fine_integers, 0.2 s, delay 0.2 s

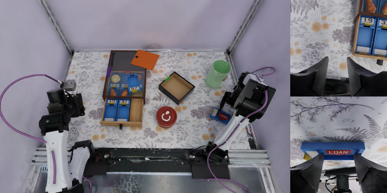R 251 -445 29, -18 11 -98, -53 -85 0, 62. L 184 335 220, 71 6 -71, 10 -100 1, 38. Camera -174 -3 966, 49 3 -87, 1 -100 -2
25093,-44506,2913,-29481,8431,3145,6186,18386,33461,22047,-28748,-1443,-11945,3844

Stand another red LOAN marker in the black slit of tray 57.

24658,-44257,1599,-29339,8401,3824,6246,18392,33460,22056,-28752,-1435,-11948,3823
